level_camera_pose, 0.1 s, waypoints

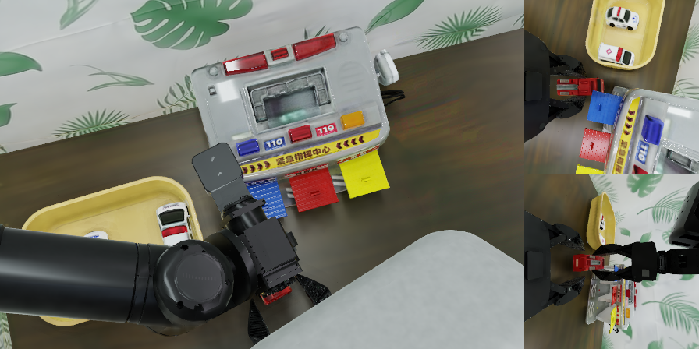R 19 959 25, -48 26 84, 87 0 50, 65. L -6 953 65, -2 100 3, 89 0 45, 42. Camera 1013, 0 98 19, 100 0 0
R505740256452526584587500550065 L498738266498600503589500545042

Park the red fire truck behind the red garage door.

R504740256453526585587500548030 L498738266498600503589500545031
